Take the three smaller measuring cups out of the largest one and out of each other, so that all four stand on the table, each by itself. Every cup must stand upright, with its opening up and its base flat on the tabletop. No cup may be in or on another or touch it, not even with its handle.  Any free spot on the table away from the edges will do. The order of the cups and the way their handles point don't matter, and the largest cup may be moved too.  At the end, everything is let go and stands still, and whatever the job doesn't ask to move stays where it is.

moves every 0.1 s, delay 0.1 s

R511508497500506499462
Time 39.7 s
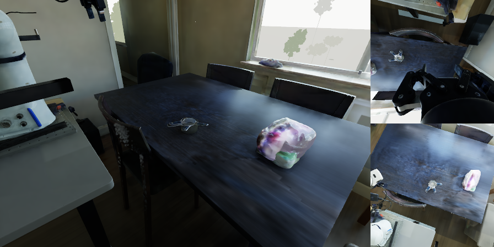C530 R404504466503598519426489566088e314437371

R522517494499512499462
R533525490499516498465
R541531488498518498474
R542531487498517498483
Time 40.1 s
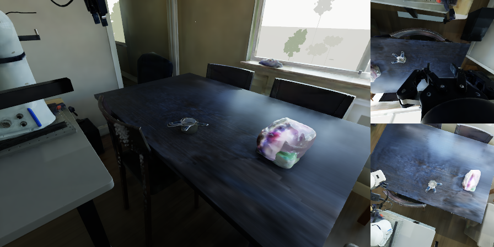C530 R409508465505598519432490573062e315435374

R543531487497516498493
R543531488497516498500
R542530488498516498500
R542530488498516498500
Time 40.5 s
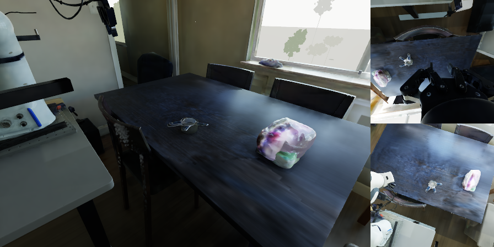C530 R420517462509598516444492582050e319431381

R542530487498516498500
R541529487498515498500
R542530487498515498500
R543530487497516498500
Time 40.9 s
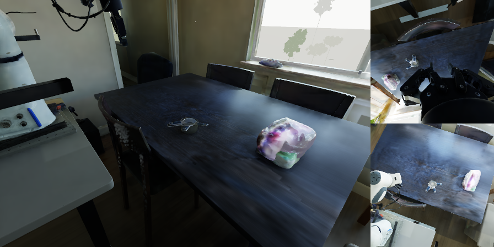C530 R431526458512598513456493590050e326427389

R543529487497516498500
R544529488497516499500
R546528489497515499500
R545527490497515499500
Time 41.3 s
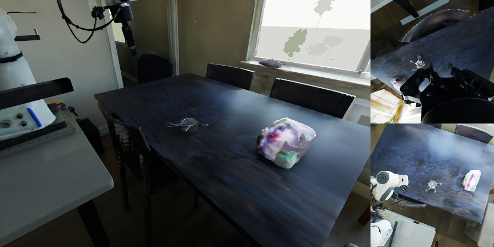C530 R441534454515598509470495595050e335424396

R546528490497515499500
R547529490497516499500
R546529491497515499500
R546530491497515499500
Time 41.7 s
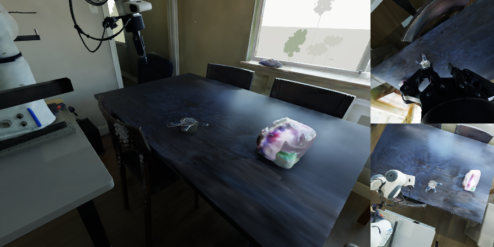C530 R454544450516599505486498599050e349423404

R547530491497515499500
R546529491498515499500
R546530491498515499500
R547530491498515499500
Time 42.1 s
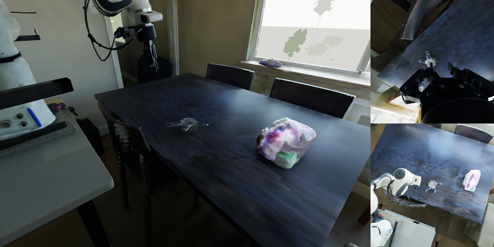C530 R463551447517599501498499600050e361424409

R546530491497515499500
R547531490497515499500
R548531489497516499500
R547531489498515499500
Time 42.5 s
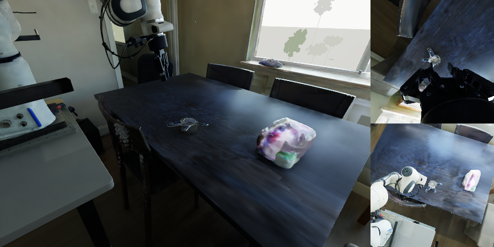C530 R474559445517599496513502599050e374427414

R547531488498515499500
R548532488497515499500
R547531488497515499500
R546533489497515499500
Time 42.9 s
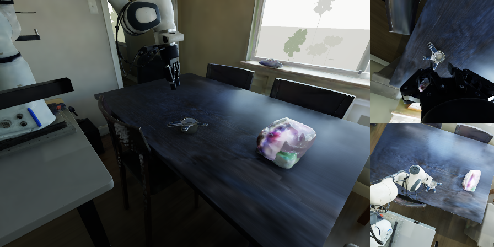C530 R485568441515599492527503596050e386433418

R545535489497515500500
R542535490497515500500
R540537491497515500500
R537539491497515501500
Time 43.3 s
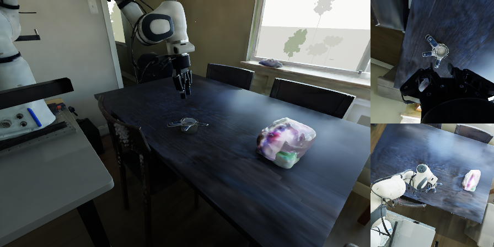C530 R496577438515598489540504592050e397442421

R533538492497515501500
R525529495497512502500
R521525497497510502500
R517521498498509502500
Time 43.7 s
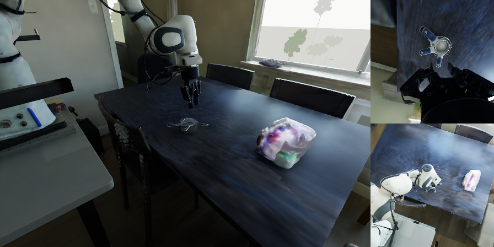C530 R504587435513598485551506586050e406451424

R515518498498509501500
R512517497498508501500
R510515497498507502500
R508513497498506502500
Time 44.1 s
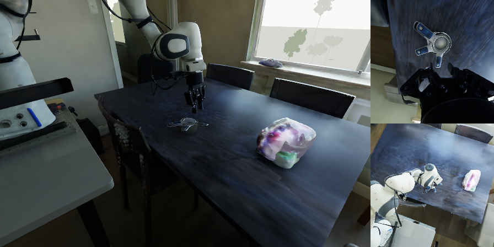C530 R508592435512598484556506583050e410456426

R508511498498506502500
R507510498498506502500
R506509498499506502500
R505509498499505501500
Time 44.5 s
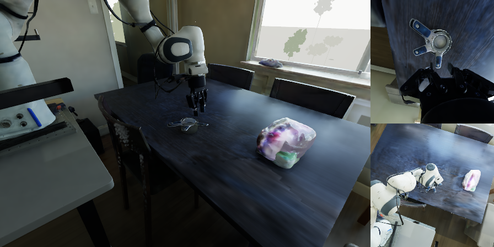C530 R510595434511598483559507580050e412460427

R504506498499504501500
R502504498499503501500
R501502498499503501500
R500501499499503501500
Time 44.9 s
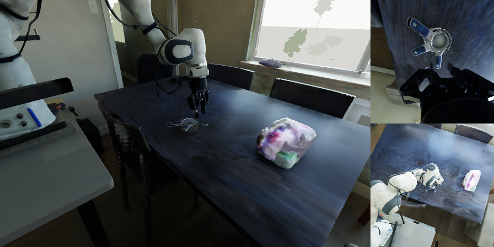C530 R511597434511598483560507579050e413461427

R500501499499503502500
R500501499499502502500
hold
hold
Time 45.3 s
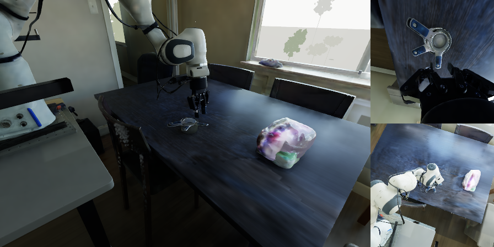C530 R511597434510598482562508578050e413462428

hold
hold
hold
hold
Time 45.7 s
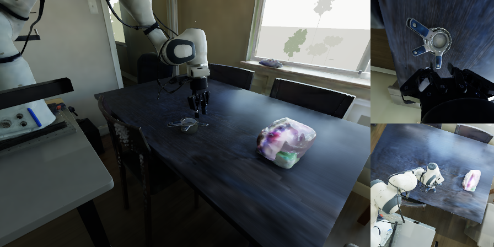C530 R511597434509598482562509578050e413463428

hold
R500509498
R500519496500501500500
R501527495
R504531495
R507531496
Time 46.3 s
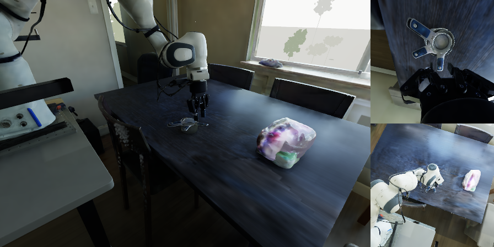C530 R510602433507598481563511577050e414465429

R509529496
R509520498502500497500
R509512499502500497500
R508505500502500497500
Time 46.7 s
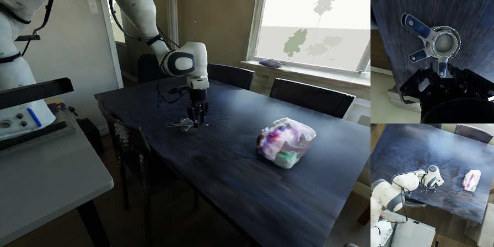C530 R510609431506598480563512577050e417470429

R507501501502500497500
R506500501502500498500
R505500501502500498500
R504501500502499498460
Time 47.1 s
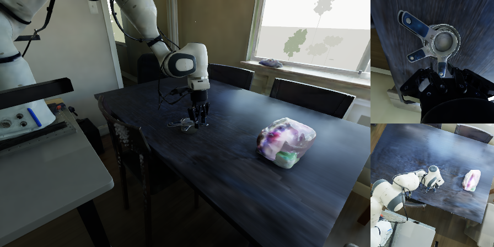C530 R511610431507598480563511577050e417471429

R502502501502499499460
R500502501501499500460
R498502501501499500462
R494496500500499500471
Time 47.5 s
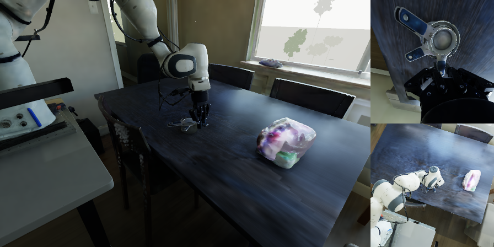C530 R512610431509598481564509577027e418471429

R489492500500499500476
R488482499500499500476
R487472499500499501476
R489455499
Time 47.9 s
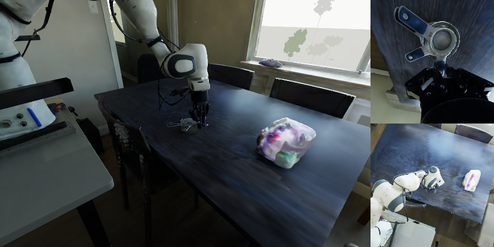C530 R512609431509598482564508577025e417470428

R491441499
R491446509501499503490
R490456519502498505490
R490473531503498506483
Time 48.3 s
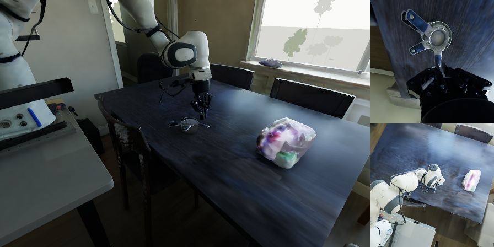C530 R515598433511598483564506577012e415464427

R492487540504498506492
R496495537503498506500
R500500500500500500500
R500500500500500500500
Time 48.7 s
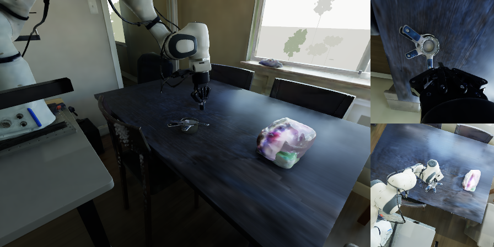C530 R514593444509599488563503577000e413462428

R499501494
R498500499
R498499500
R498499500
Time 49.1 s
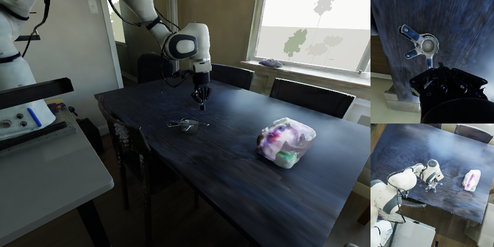C530 R514593443509599489564503577000e413462428

R497505492497498501540
R496509485495498502540
R496510484495498502540
R496510482494497502539
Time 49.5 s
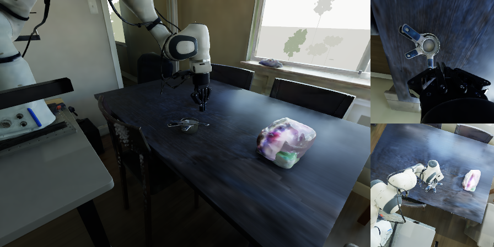C530 R514595442509599488564504577016e413463428

R496509483495497502530
R497507484495497502521
R498506486495497502513
R498505487495497501500
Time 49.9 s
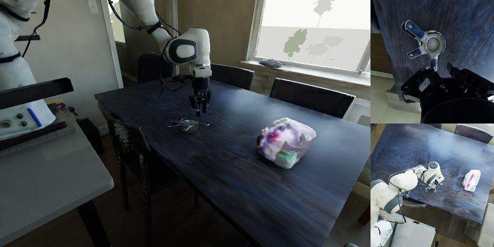C530 R513598438507599486564507577048e414464428

R499504487495497501500
R499504487495497501500
R499504487495497501500
R500502490496497501500
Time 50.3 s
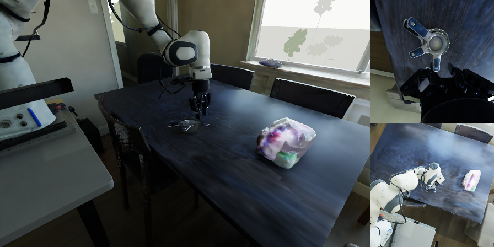C530 R512600435506598484563509577050e415465428

R500500492496497501500
R501499494496497501500
R501498495497497500500
R501498495497498500500
R501498495497498500500
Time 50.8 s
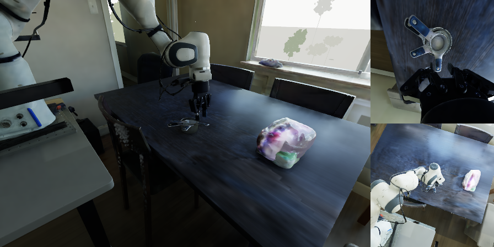C530 R512600434506598483563510577050e415466428

R501498496497498500500
R500499498
hold
hold
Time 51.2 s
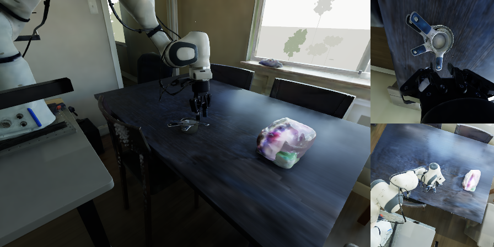C530 R512600433507598481561511578050e415466429

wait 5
R501510498
R502521495499499500500
R503529494
R505533493
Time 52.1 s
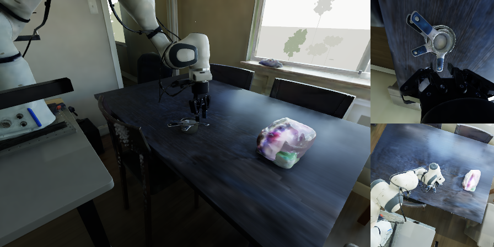C530 R512602432505598479561513578050e415467429

R507525496
R509515499
R509506501502499497500
R508501502502499497500
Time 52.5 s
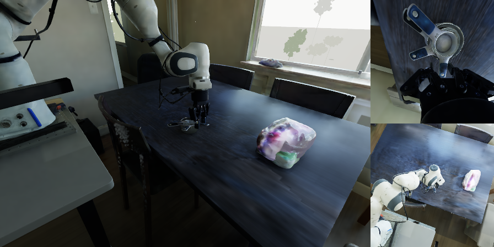C530 R511610430504597478560515578050e418472430

R507500501502500497500
R506500501502500498500
R504501500502500498460
R502502500502500499460
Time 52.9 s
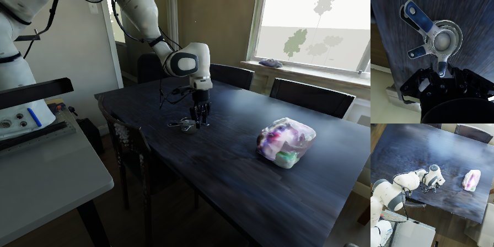C530 R513609431506597478560514579049e418472430

R500502501502500500460
R498502502501500500462
R493497502501500500471
R488493501501500500475
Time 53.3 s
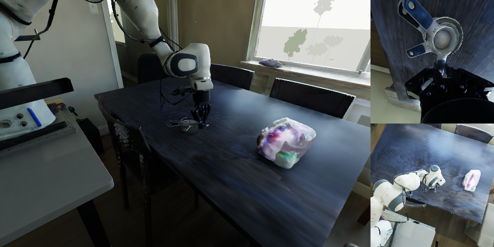C530 R514610430507598479560513579025e418472429

R487483501501500500476
R487473500500500501476
R489456500
R490441500
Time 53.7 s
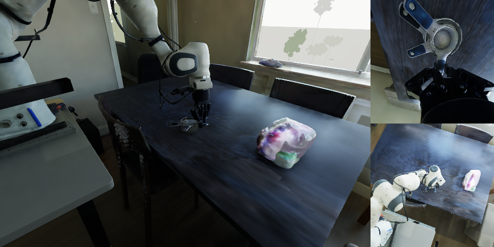C530 R514608431508598480560511579025e417470429

R493446512502500503490
R494455523503500505490
R497472535505500505490
R501486543505501506490
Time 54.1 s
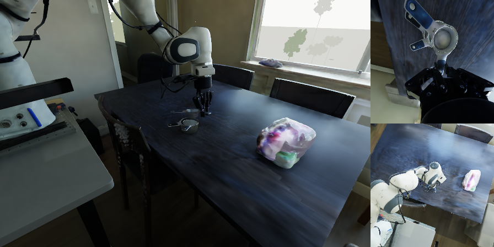C530 R516595434509598483560509580025e414464428

R506494545505501505490
R511499545505501505490
R515503546504501505490
R517505546504501505490
